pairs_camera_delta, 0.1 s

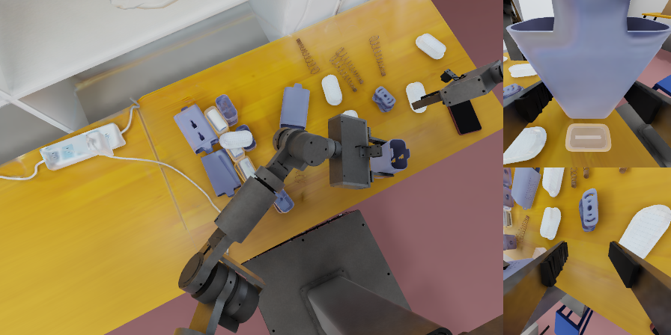R 468 -181 836, -54 19 82, 72 -41 56, 50. L 339 -21 770, 90 12 43, -3 98 -21, 75. Camera 868, 1 -20 -98

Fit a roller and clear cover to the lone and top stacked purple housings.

R: position x=+0 y=+0 z=+0 grip=-7 | L: position x=+0 y=+0 z=+0 rotation rx=+0.0 ry=-0.1 rz=+0.0 grip=-41
